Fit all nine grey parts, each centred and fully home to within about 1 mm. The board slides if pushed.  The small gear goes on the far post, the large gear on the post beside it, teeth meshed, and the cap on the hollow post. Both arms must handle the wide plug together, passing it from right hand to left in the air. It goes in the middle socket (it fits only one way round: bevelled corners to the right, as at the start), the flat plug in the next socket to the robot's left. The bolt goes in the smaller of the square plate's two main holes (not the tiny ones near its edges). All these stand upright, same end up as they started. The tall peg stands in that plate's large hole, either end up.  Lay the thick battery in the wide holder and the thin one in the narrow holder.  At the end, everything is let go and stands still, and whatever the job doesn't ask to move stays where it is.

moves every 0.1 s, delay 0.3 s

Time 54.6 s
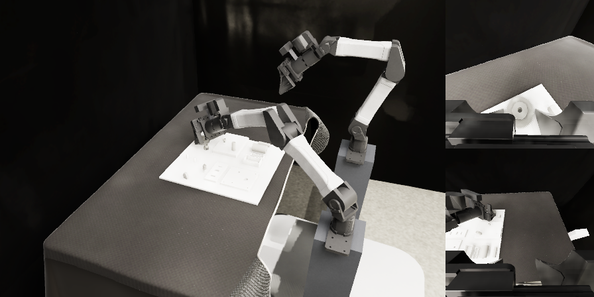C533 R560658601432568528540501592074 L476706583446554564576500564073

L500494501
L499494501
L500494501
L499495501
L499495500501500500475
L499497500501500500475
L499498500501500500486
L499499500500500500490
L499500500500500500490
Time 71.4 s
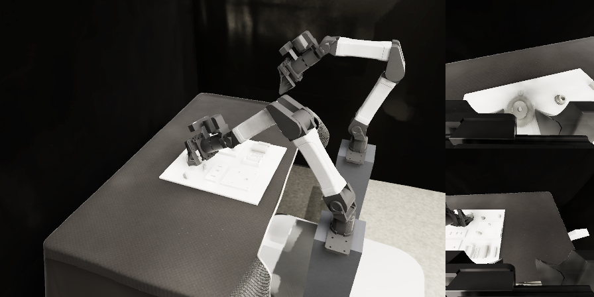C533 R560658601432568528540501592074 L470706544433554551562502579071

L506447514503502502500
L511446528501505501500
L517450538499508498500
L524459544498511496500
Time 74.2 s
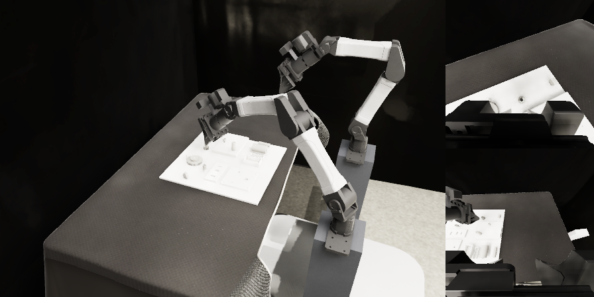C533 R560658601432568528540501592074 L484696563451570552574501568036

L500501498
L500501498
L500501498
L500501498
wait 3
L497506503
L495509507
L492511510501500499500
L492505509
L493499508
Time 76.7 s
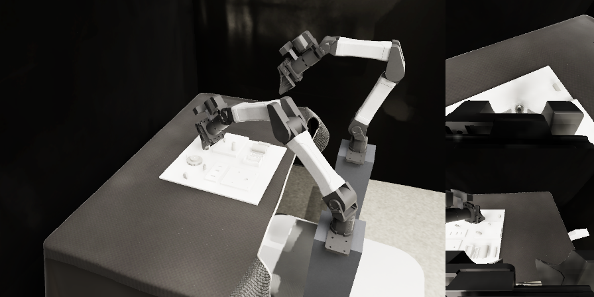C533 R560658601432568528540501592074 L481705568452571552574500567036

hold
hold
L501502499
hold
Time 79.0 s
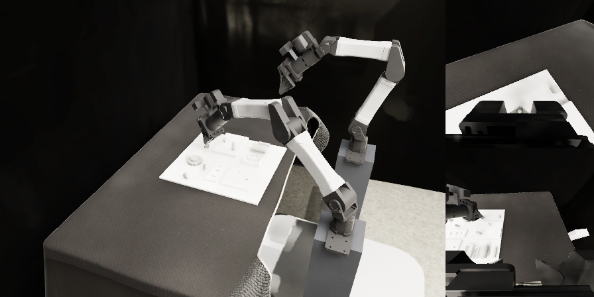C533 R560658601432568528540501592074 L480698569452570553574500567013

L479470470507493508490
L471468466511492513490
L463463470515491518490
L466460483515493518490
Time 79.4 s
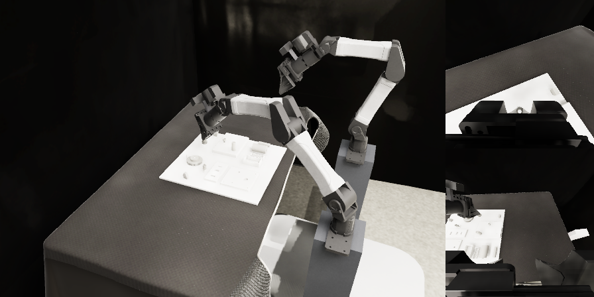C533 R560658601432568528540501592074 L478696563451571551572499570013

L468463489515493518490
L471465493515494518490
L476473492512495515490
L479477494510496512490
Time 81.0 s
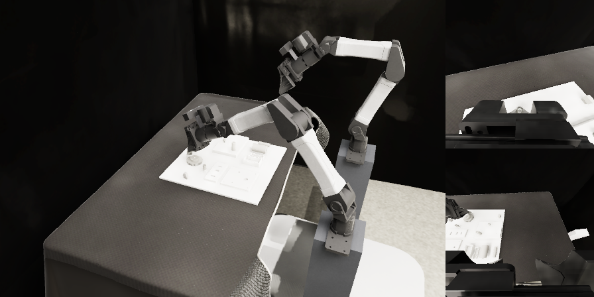C533 R560658601432568528540501592074 L465697550433551554563500578013

L496494499
L496495499
L496495499
L497496499
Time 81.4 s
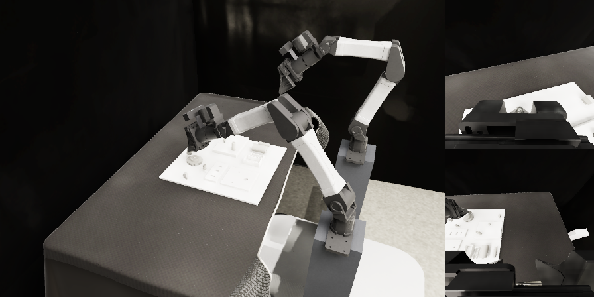C533 R560658601432568528540501592074 L465697550433551554563500578013

L499498499
hold
hold
hold
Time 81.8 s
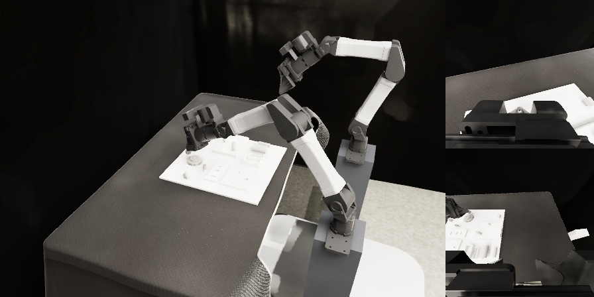C533 R560658601432568528540501592074 L464696550432549555563500578013

L500497500
L500498500
L500498500
L500498500
L500498500
L500498500
L500498500
L500498500
L500498500
L500498500
L500498500
L500498500
hold
L500500500
L500501501
L500502500
L500504500
L500504500
L500505500
L500504501
L500504501
L500504501
L500504501
L500504501
L500503500
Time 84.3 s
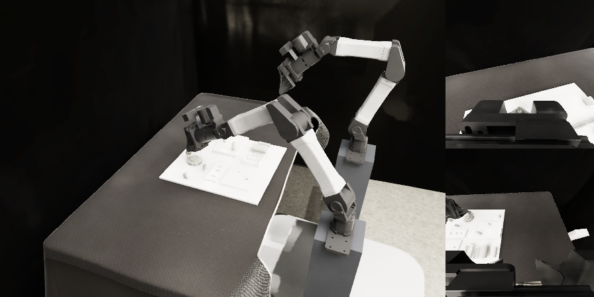C533 R560658601432568528540501592074 L464697550432549555563500578013

L500504500
L500504500
L501504500
L501504500
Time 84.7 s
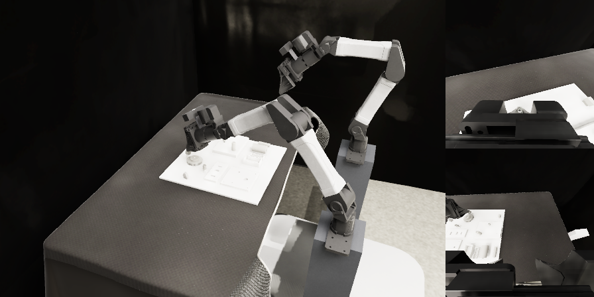C533 R560658601432568528540501592074 L464696550432549555563500578013

L501503500
L500503500
L500503500
L500503500
L500503500
L500503500
L500503500
L500503500
L500502500
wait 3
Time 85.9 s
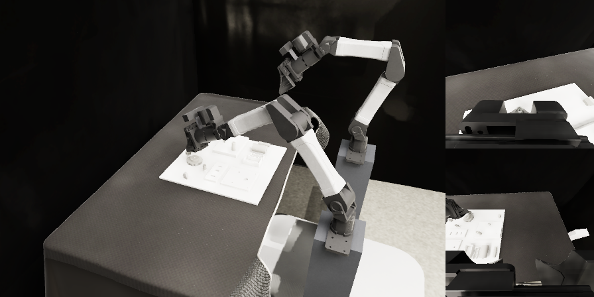C533 R560658601432568528540501592074 L464697550432549555563500578013

hold
L500500501
L500502501
L500503501
L499503502
L499502502
L498502502
L498502502
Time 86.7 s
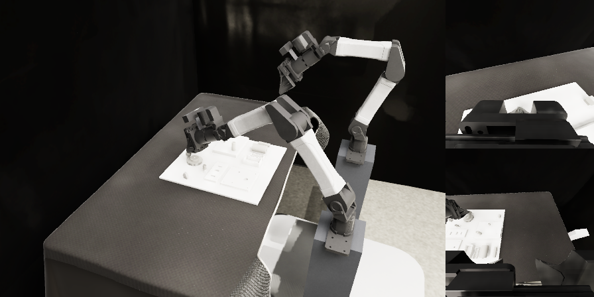C533 R560658601432568528540501592074 L464698550432549555563500578013

L498503503
L498503503
L498504503
L498504502497499496490
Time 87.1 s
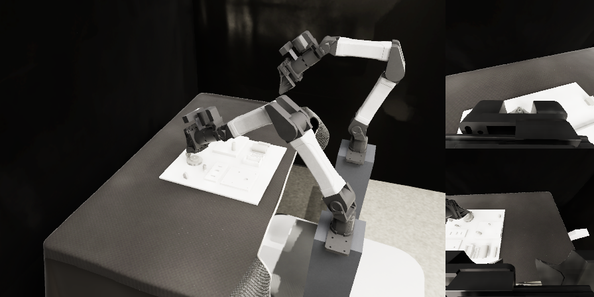C533 R560658601432568528540501592074 L464698550432549555563500578013

L498504502494499493490
L498503502491499489490
L499502501489499486490
L499503499489499486490
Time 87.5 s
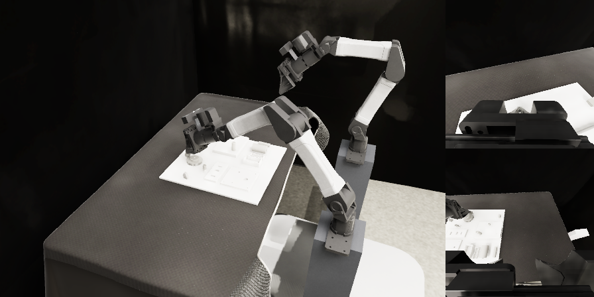C533 R560658601432568528540501592074 L463700551433550554563500578013

L499505499489499487490
L500506498493499491490
L501506498496499495490
L501507498
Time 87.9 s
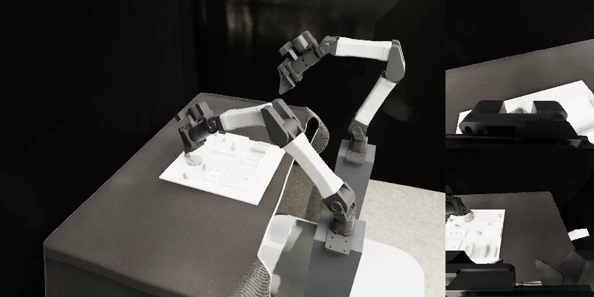C533 R560658601432568528540501592074 L462701551441564548563499578013

L501506498
L501503498
L501502499
L502502499
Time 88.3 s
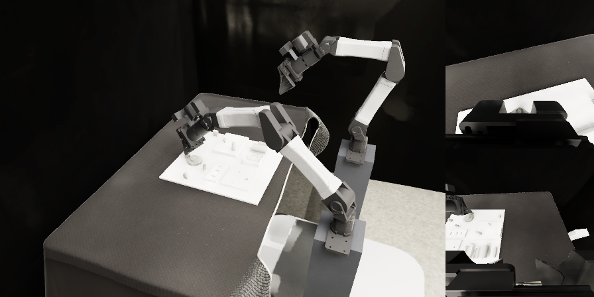C533 R560658601432568528540501592074 L462702551444569546563499578013

L501502499
L501502498
L501502498
L501502499
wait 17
L500499500
L500498500
L500498500499500500515
L500498500499500500515
L500498500500500500514
L499496502
L498495503
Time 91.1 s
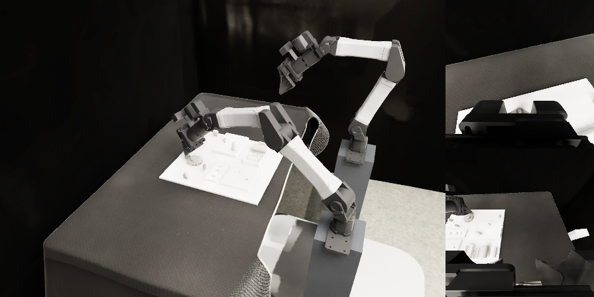C533 R560658601432568528540501592074 L462703551444570544561500579030

L499495504
L499495504
L499495504
L499485502
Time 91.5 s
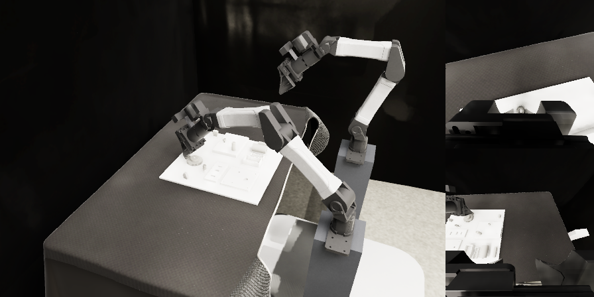C533 R560658601432568528540501592074 L462703550444571543561500579027

L500476501
L501466496
L503460492
L505460482499502499500
L505456473498503499500
L503458461497504498500
L502462453496505498500
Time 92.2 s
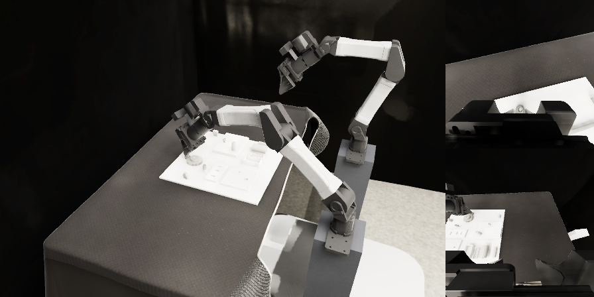C533 R560658601432568528540501592074 L463701550446572543562499579027

L504470449495506496500
L507480462496505497500
L510488464495506495500
L513491464494507494500
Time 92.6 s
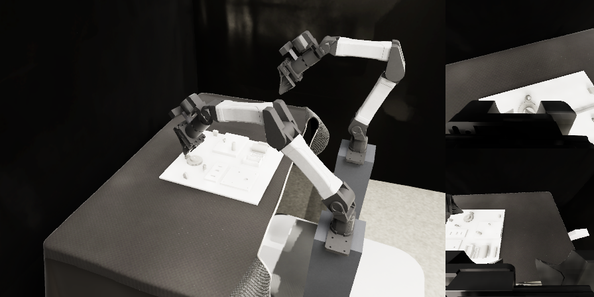C533 R560658601432568528540501592074 L463694539450576542563499577027

L513489463494507494500
L511486467495507496500
L508485469496505498500
L507485474497505499500
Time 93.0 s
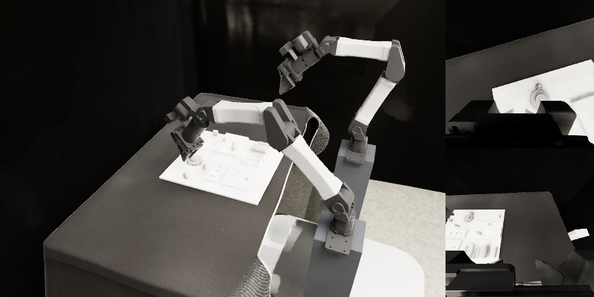C533 R560658601432568528540501592074 L464694528457581539566499575027

L507486479498505499500
L505485485499504500500
L504487489500503501500
L503489492
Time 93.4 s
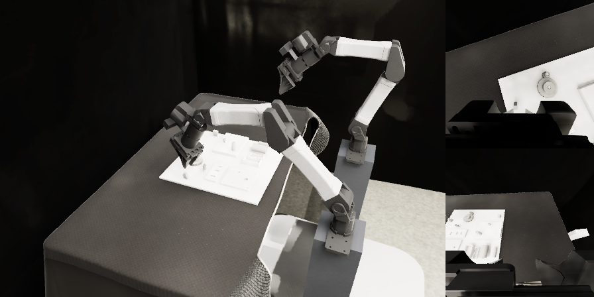C533 R560658601432568528540501592074 L466695519462585536569500573027

L503491493501502502500
L500489494502501504500
L497487494503501505500
L494484495503501506500
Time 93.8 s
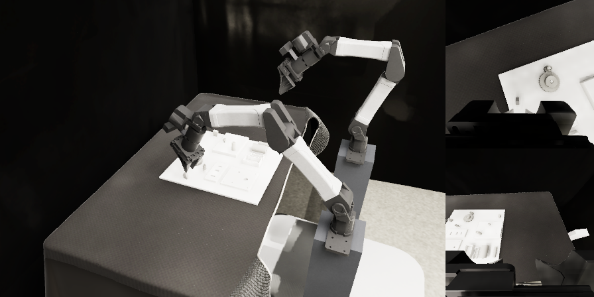C533 R560658601432568528540501592074 L468698516466587535570499571027

L492480497503501507500
L492478499503501507500
L494478500503501507500
L495478500503500506500
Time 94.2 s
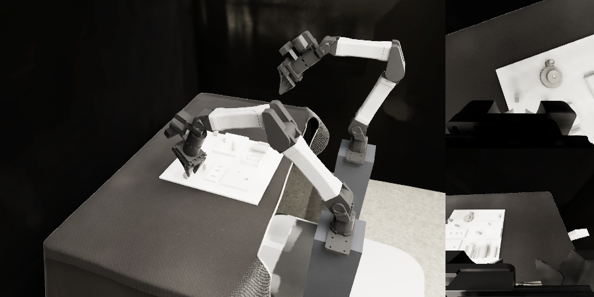C533 R560658601432568528540501592074 L469701514468588535570498571027

L495479499503500506500
L495478500503500506500
L495480500502500505500
L495486500501500504500
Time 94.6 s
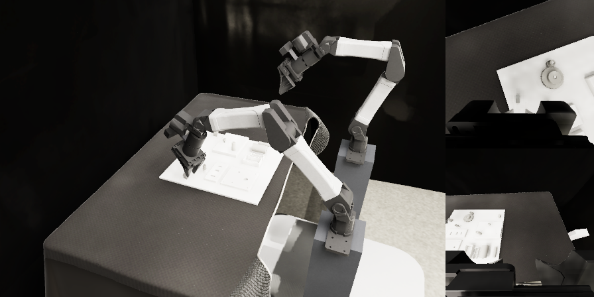C533 R560658601432568528540501592074 L469701514467588535571498571027

L497496499
L499502499
L500503499
L500503499
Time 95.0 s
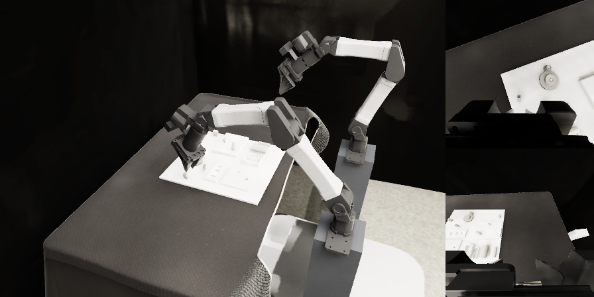C533 R560658601432568528540501592074 L467695515463585537571500571027

L500503499
L500503500
L500503499
L500503499
L500503499
L500503500
L500503500
L500503499
L501504499
L502504499
L502504499
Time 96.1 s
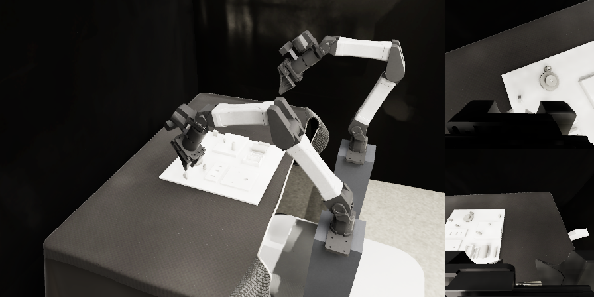C533 R560658601432568528540501592074 L467694515462585538571500571027

L502504500
L501504500
L499510502500497499500
L496514505500494498500
L496512505501494499500
L494512507501494500500
L494508508502495501500
L493506510502496502500
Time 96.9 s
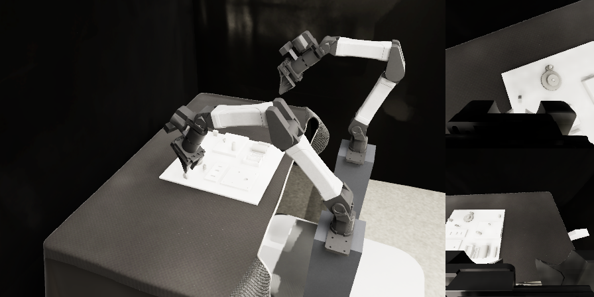C533 R560658601432568528540501592074 L467698514463586535569500573027

L493505509502497502500
L493505509502498502500
L493503510502499503500
L492502511502499503500
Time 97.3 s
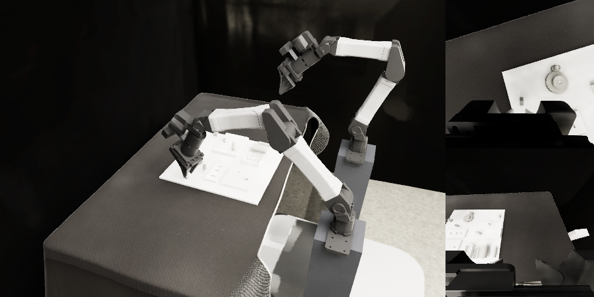C533 R560658601432568528540501592074 L466701514463587533566499575027

L492503512502499503500
L493501511503499503500
L495500511503500503500
L497498510502500502500
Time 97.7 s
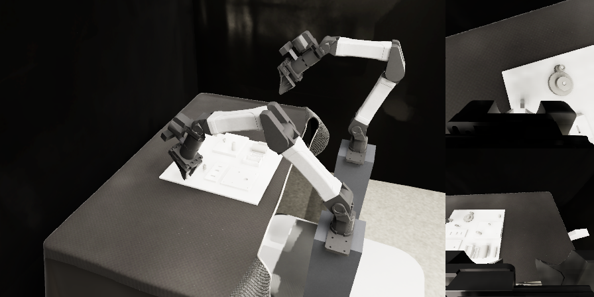C533 R560658601432568528540501592074 L465704514463587533565500576027

L498497509
L499498509
L499498509
L499498508
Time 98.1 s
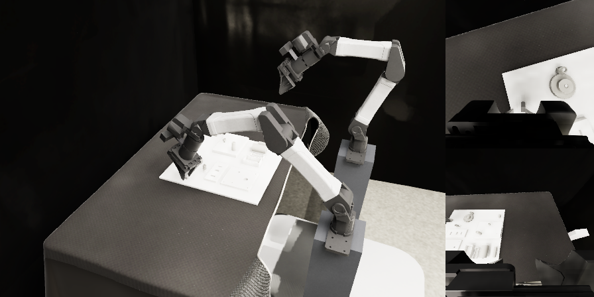C533 R560658601432568528540501592074 L464704514462586533565500576027

L498498506
L498498502
L498499500
hold
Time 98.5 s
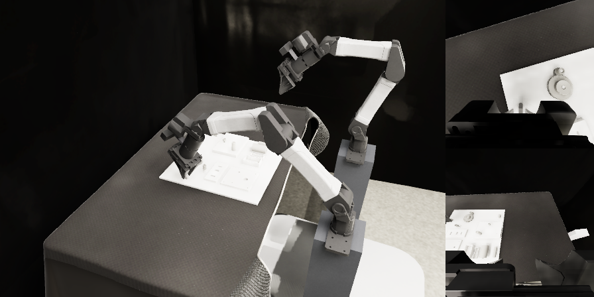C533 R560658601432568528540501592074 L464704517462586534565500576027

hold
hold
L500500499500500500473
L500500499500500500473
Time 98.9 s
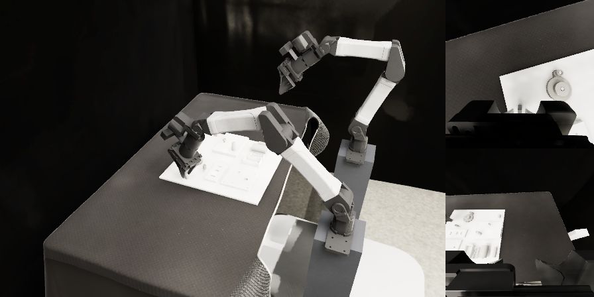C533 R560658601432568528540501592074 L464704517461585534565500576027

L500500499500500500486
L500500499500500500493
L500500500500500500493
L501500500500500500493
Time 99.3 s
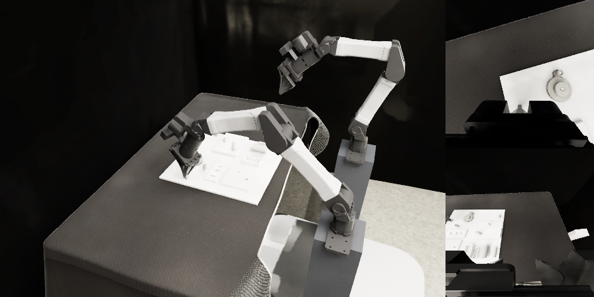C533 R560658601432568528540501592074 L464704517461585534565500576008

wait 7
L501490499
L501478499
L508470500
L514462501
L525468500496494497493
L533470501493489494493
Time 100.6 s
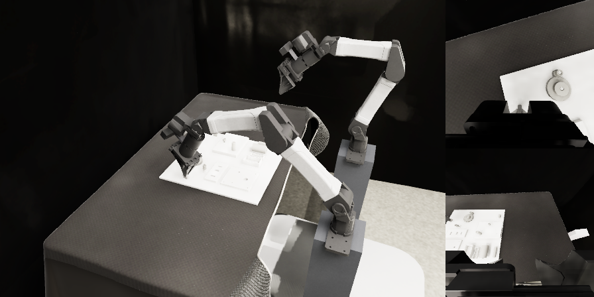C533 R560658601432568528540501592074 L464702517461585534565500576008

L542477502491485493493
L547483502490483492493
L540485498492484494493
L535487494492483494493
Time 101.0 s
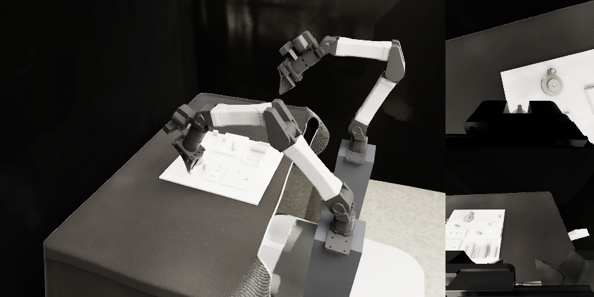C533 R560658601432568528540501592074 L469698517462588528561500579008

L529490492491483494493
L521490492493486495493
L519492493495490497493
L515494496497494499493
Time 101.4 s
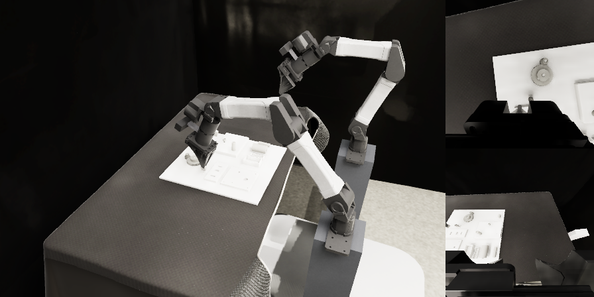C533 R560658601432568528540501592074 L482697520467593514548504587007

L514495498498496500493
L511495500
L505492502501499503493
L500490502502499504493
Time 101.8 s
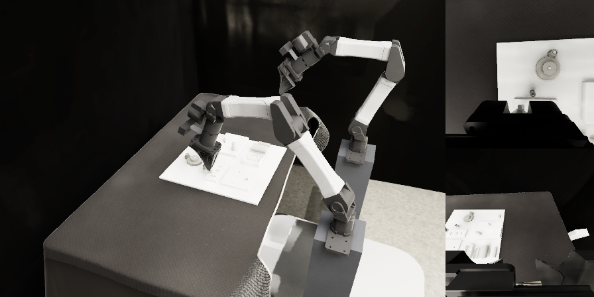C533 R560658601432568528540501592074 L487699518470595506541507591007

L498490503503500505493
L499492503503500504493
L499494503502500504493
L499494503502500503493
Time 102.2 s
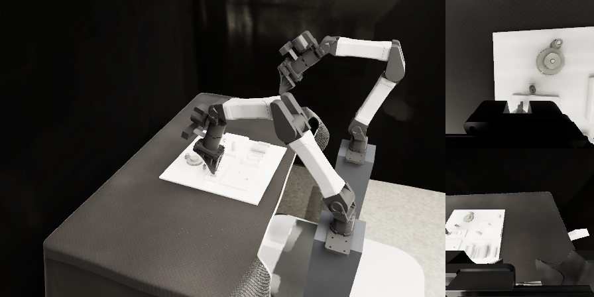C533 R560658601432568528540501592074 L490701517472596504540508591007

L499494503501500503493
L499494503
L499494503
L499494503
